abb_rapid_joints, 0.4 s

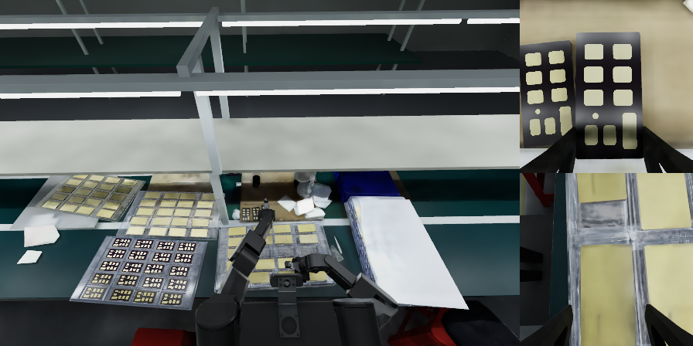R joints -18 36 43 -108 -43 44 66, 277 -90 88, 2 51 -86, 100 -3 0, 60. L joints 52 9 -38 29 30 26 -48, 645 24 42, 48 0 -88, -1 -100 0, 53. Camera -118 76 1256, 68 -1 -73, -3 -100 -1
T_ROB_R: MoveAbsJ [-18.4,36.2,43.4,-107.9,-43.2,43.7,65.8], vmax, fine, tool0;
T_ROB_R: g_MoveTo 59.6;
T_ROB_L: MoveAbsJ [51.5,9.1,-37.6,28.7,29.8,25.8,-48.2], vmax, fine, tool0;
T_ROB_L: g_MoveTo 52.7;

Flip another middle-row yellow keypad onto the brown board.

T_ROB_R: MoveAbsJ [-18.1,36.1,43.5,-107.5,-42.6,43.8,65.7], vmax, fine, tool0;
T_ROB_R: g_MoveTo 59.2;
T_ROB_L: MoveAbsJ [51.6,9.4,-37.1,27.6,30.4,25.7,-47.0], vmax, fine, tool0;
T_ROB_L: g_MoveTo 46.0;
